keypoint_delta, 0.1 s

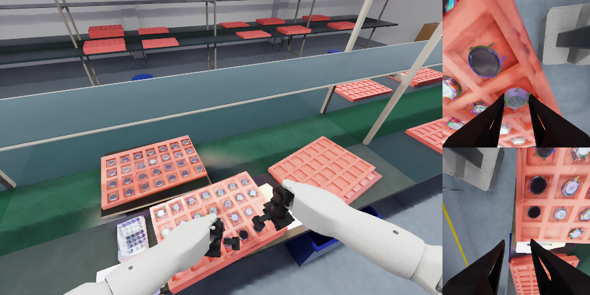R 218 749 375, 1 100 0, -45 1 89, 46. L -25 861 316, -1 100 1, -7 1 -100, 42. Base. Camera 948, 1 68 74, 100 -1 0

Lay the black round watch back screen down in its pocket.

R500500500498500504502500496 L501500500500500512499499492 B500500500
